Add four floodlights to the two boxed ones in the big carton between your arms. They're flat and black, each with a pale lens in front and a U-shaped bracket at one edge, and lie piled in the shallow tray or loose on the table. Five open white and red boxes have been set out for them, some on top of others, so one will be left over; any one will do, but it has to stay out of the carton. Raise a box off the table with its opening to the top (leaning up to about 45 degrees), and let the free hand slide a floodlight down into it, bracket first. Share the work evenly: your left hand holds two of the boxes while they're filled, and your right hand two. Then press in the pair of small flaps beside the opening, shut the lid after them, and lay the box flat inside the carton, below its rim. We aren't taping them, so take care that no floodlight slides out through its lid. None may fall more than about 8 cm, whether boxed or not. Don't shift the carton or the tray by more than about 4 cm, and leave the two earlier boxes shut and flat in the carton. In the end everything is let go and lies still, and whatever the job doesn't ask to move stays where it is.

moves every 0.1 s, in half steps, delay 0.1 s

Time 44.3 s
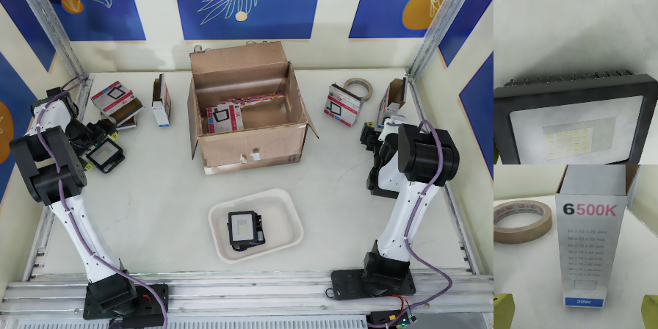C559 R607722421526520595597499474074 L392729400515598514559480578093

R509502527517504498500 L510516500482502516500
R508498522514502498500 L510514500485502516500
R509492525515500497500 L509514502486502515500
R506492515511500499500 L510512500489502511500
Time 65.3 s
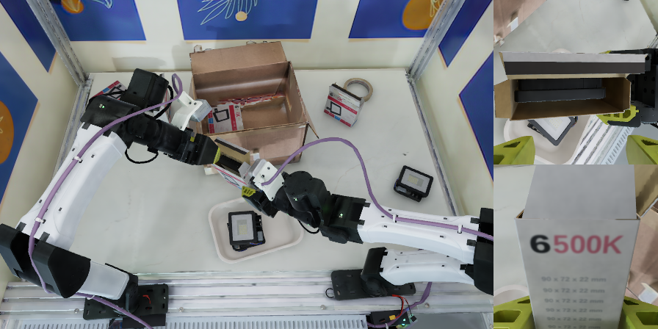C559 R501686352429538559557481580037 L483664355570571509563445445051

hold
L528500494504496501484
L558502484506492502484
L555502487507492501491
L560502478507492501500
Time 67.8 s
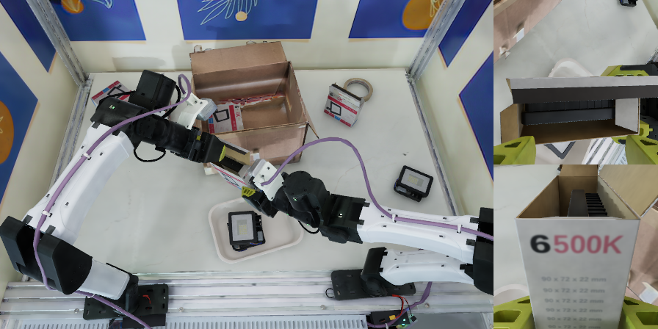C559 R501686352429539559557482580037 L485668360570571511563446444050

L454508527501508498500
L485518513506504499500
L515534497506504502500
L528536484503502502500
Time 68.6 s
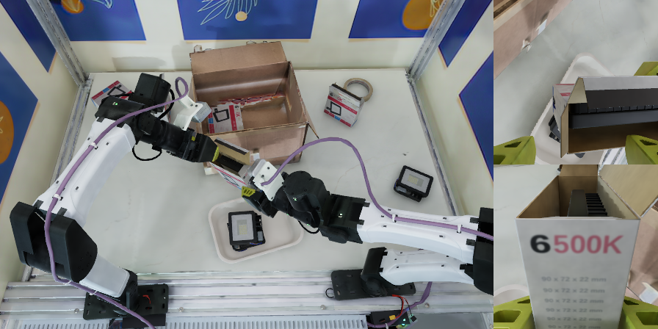C559 R501686352429539559557482580037 L482675363569572509563446445050

L538482464506496499500
L540500478504496501500
L541518489500498503500
L529522495502496501500
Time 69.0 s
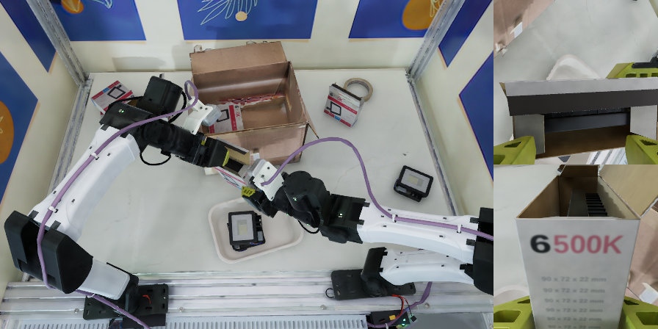C559 R501686352429539559557482580037 L488672359570571509562446444050

L521522496504496501500
L512522491
L507512485503498502500
L483464477
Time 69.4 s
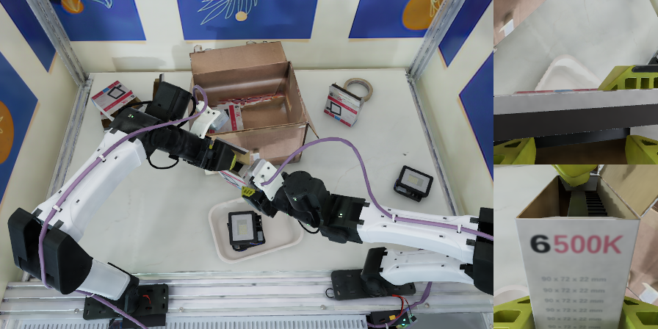C559 R501686352429539559557482580037 L491675358570571509563445444050

L460424467500500503500
L456426471511496516500
L463442479524492528500
L473480476525494537500
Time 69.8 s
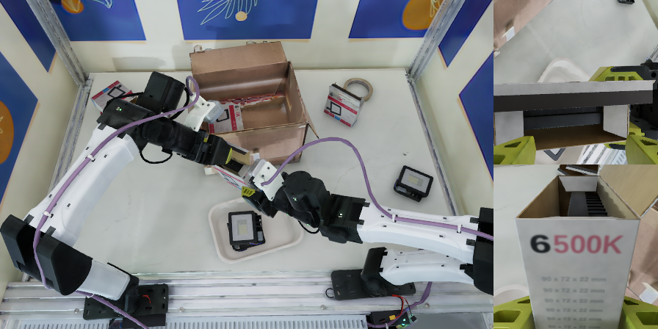C559 R501686352429539559557482580037 L488666357569572512564448444050

L478492480523494538500
L481492488519496528500
L479492494514496518500
L482494494511496511500
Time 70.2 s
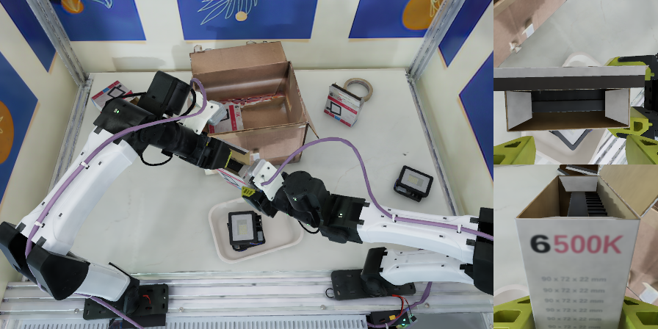C559 R501686352429539559557482580037 L487664355558579519571462441050

L488492493509498507500
L491490493508500506500
L493490489508500503500
L495490491508500503500
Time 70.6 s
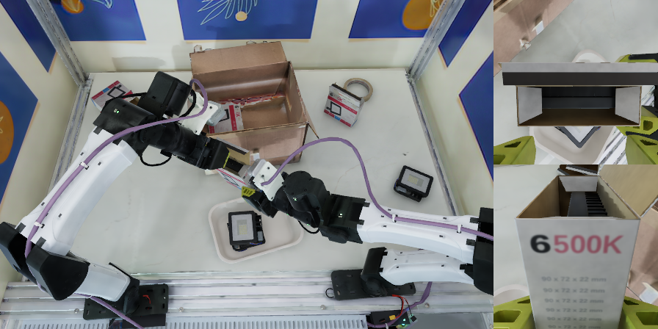C559 R501686352429539559557482580037 L485665356555581521574465442050

L496490492506500502500
L497496498
hold
L500504503
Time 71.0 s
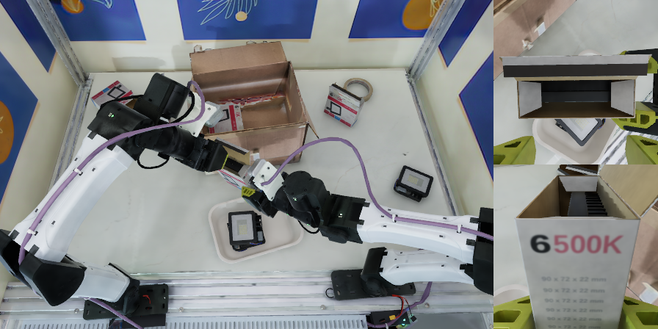C559 R501686352429539559557482580037 L485663354554581523574468441050

L503504502
L503502502
L503502502
L503502502
L503502502
L503502502
L503502502
L503502502
L502504501
L502504501
hold
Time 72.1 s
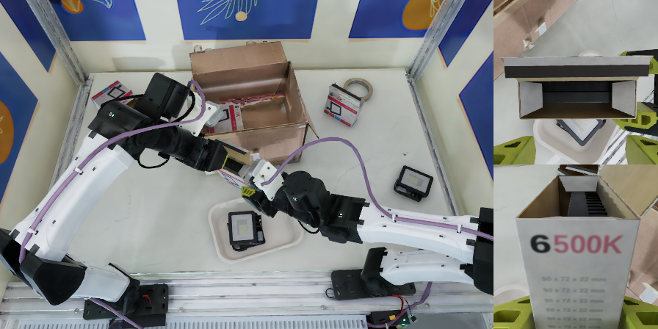C559 R501686352429539559557482580037 L485663355554581523574468441050

hold
L520500523496502499500
L537498547493504499500
L545498556493506499500
L545500556494504501500
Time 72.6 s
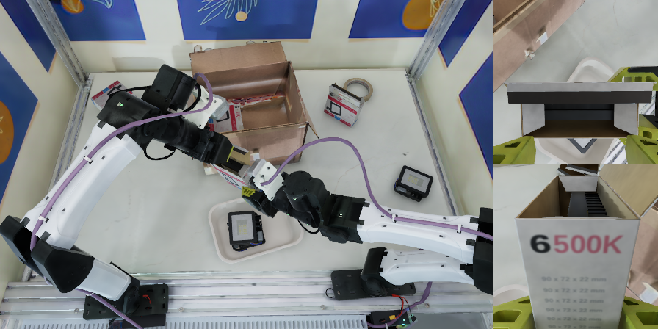C559 R501686352429539559557482580037 L488663360553581523574468441050

L544494552496500499500
L542488553
L545518537502498497500
L545552520505496494500
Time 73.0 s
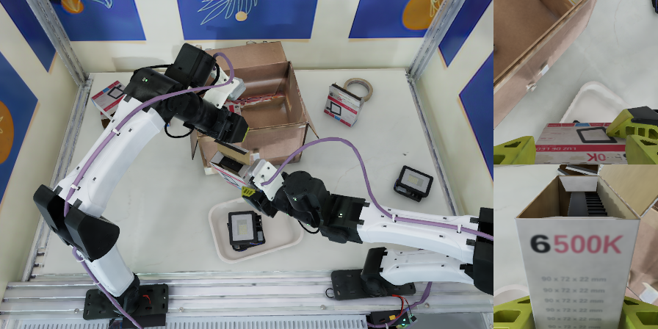C559 R501686352429539559557482580037 L497662372554581522573468440050

L535552507505496494500
L498526493508496493500
L460488479511496493500
L449484465506498495500
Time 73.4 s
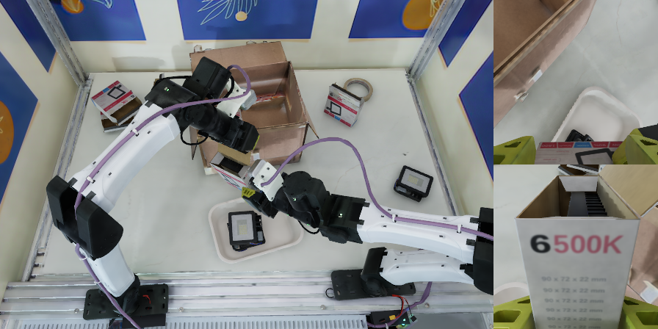C559 R501687352429540559556482581037 L501671371554581521573467440050

L445494444
L445506437
L456522436
L473522441
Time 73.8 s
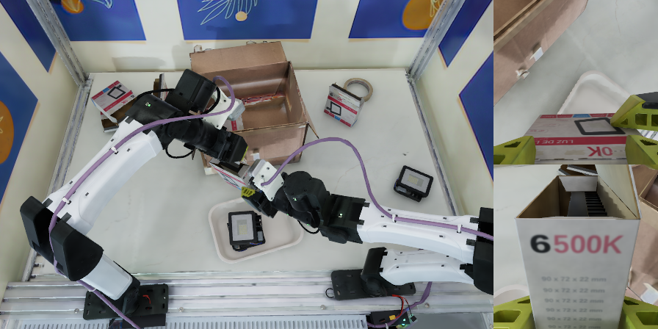C559 R501686352429539559556482581037 L494671363554581522573468440050

L488530460501498496500
L496540476501496498500
L498528486500496500500
L495524484496498502500
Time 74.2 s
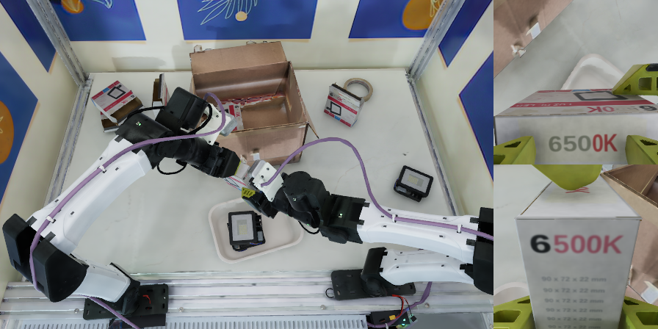C559 R501687352429540558556481581037 L491675357555581523573468440050

R499492502 L475472486
R499492502 L456426488497498500500
R499492502 L456422488
L463442492
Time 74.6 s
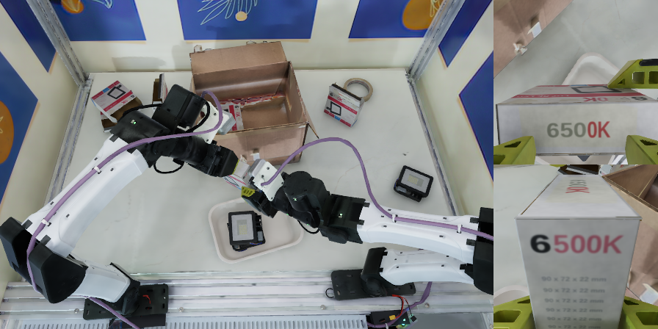C559 R501685352429538559557482580037 L489669357555580525573468440050

R502510497 L475492483490502503500
R504514498496498495490 L484508482489502504500
R504514498496498495490 L490504490493502499500
R502514497496498495490 L494500495
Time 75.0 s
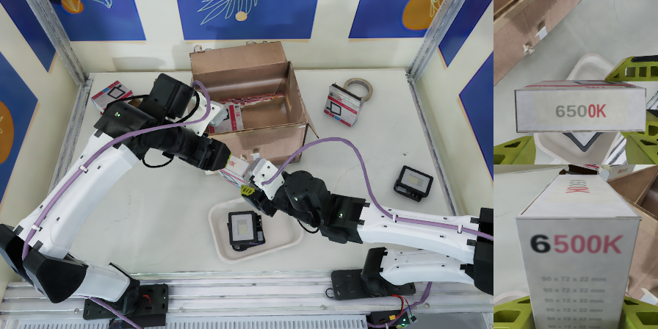C559 R501684352428536559557482580037 L486665356553581524574469440050

R502512497496498495490 L494498498
R502512497496498495490 L494500498
R502512497 L496500499
R501508498
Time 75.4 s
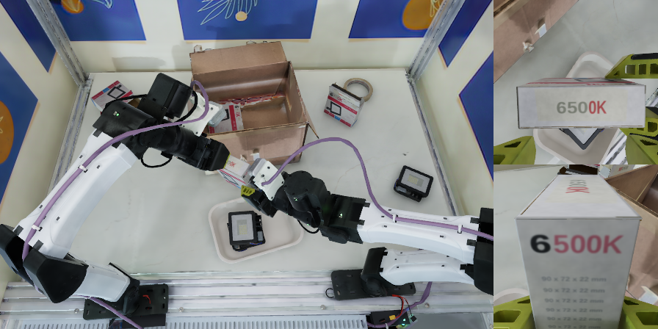C559 R501685352429538559557482580037 L486664356554581523573468440050

R501504498
hold
hold
hold
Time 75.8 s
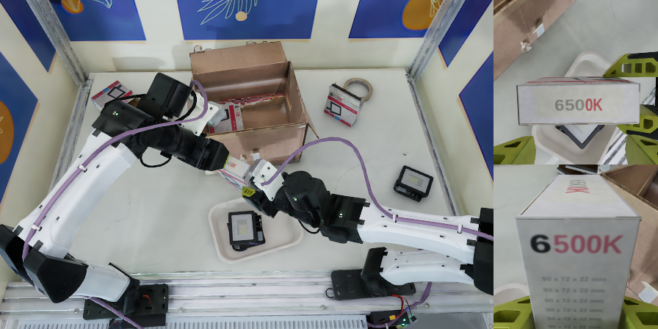C559 R501686352429539559557481580037 L486664355555581522573467440050

hold
hold
hold
R528500499498494486490 L512524491511512506540
